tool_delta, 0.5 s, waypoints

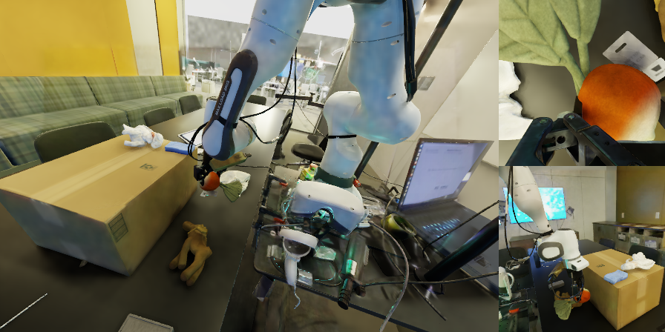R -104 432 546, -8 99 9, -73 0 -68, 69. Camera 625, 8 52 85, 99 -15 0

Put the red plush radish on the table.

R489515635501500501461
